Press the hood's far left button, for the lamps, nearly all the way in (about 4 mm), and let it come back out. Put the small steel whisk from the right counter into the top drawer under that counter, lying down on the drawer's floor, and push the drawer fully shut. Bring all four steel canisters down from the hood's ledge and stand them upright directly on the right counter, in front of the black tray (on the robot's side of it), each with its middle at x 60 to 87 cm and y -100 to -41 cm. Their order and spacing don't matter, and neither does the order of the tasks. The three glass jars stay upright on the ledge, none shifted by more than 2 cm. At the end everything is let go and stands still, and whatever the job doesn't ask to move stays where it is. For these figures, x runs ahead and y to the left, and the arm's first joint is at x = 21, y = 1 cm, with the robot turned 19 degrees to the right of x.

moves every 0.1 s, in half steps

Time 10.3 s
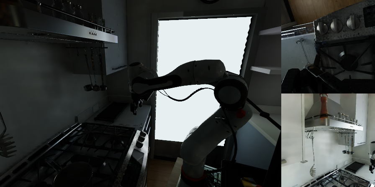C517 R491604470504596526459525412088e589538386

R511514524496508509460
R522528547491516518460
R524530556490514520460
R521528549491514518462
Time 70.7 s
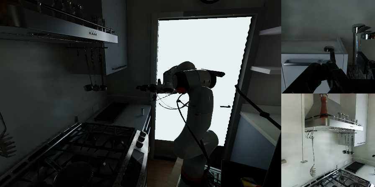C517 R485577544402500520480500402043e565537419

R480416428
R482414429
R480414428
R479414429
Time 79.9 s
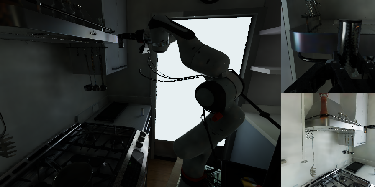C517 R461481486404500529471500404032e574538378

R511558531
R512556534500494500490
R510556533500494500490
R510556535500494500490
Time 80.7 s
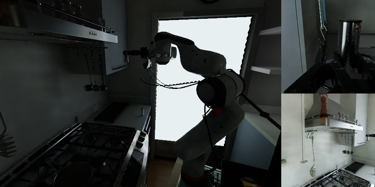C517 R466506501403500524476500403032e577537383

R509554534502494501490
R509558534502494501490
R509556534
R509556534
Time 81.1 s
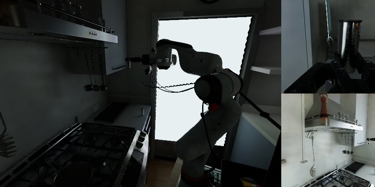C517 R469518509402500521479500402032e577536387

R507554533
R510558535
R510556535
R509556534
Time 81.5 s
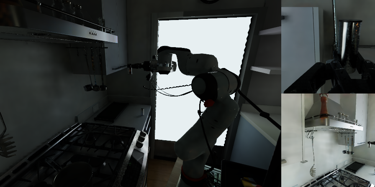C517 R471530516402500521479500402032e576535392

R507556533
R508556536
R509556534
R510554535
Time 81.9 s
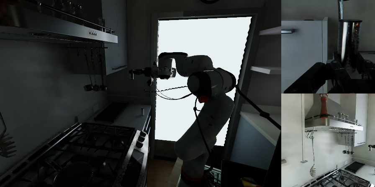C517 R473542524402500521479500402032e573535397

R510554535
R509554534
R508558536
R508558536
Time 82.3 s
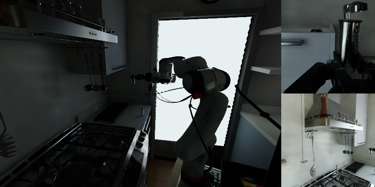C517 R476554532402500521479500402032e571534404

R510556535
R509554537
R509554537
R509554537
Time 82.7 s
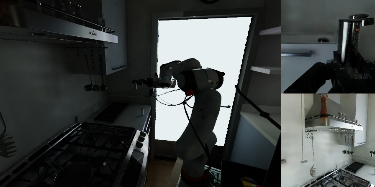C517 R478566540402500521479500402032e567535412

R509556537
R509554537
R508554536
R508554536
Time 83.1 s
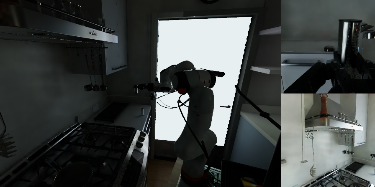C517 R481578547402500521479500402032e563537422

R508554539
R509554537
R509556537
R509556537
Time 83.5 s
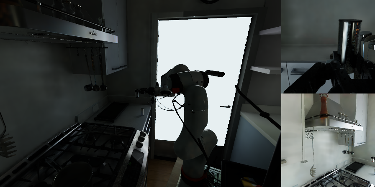C517 R483590555402500521479500402032e559541432

R509554537
R507554538
R508556539
R509554537
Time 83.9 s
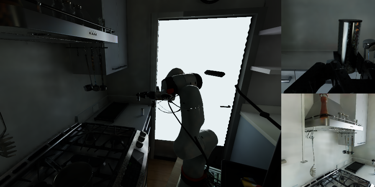C517 R486602563402500521479500402032e555547442

R509556537
R508554536
R507554538
R507556538
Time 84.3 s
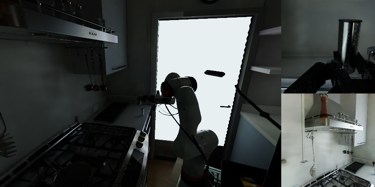C517 R488614571402500521479500402032e553554452

R508556539
R508556536
R508556536
R508556536
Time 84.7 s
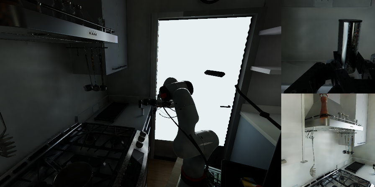C517 R491626578402500522478500402032e552563461

R508556536
R505560529
R504562527
R502562523
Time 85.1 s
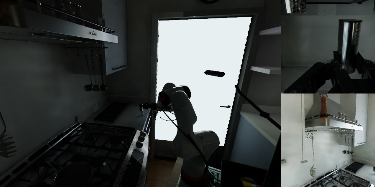C517 R492639584402500521479500402032e552574469

R501562517
R499558509
R498552506
R500540504
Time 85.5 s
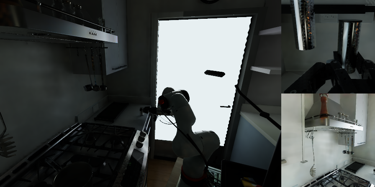C517 R493651586402500521479500402032e553582473

R498520503
R496514500
R496516500
R497524498
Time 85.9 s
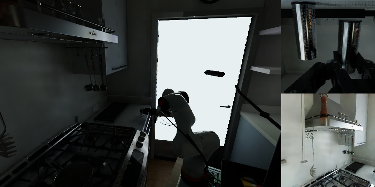C517 R493655587402500521479500402032e553585475

R498522499
R497512498
R496506500
R496510500
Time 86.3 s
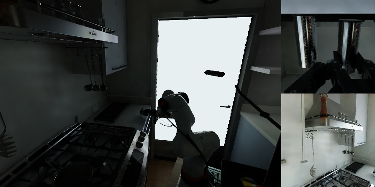C517 R493657587402500521479500402032e553587475

R498514499
R498514499
R497506498
R496502500
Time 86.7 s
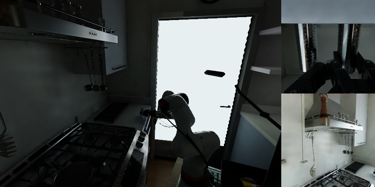C517 R493659587402500521479500402032e553588476

R497502498
R497502498
R497502498
R497502498
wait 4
R500502500500498500517
R500502500500498500517
R500502500497500501517
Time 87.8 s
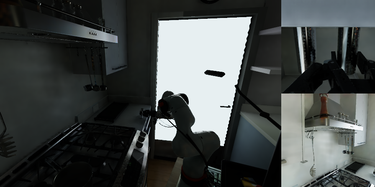C517 R493660586402500520480500402044e553589476

R502496501499500502509
R500494500
hold
hold
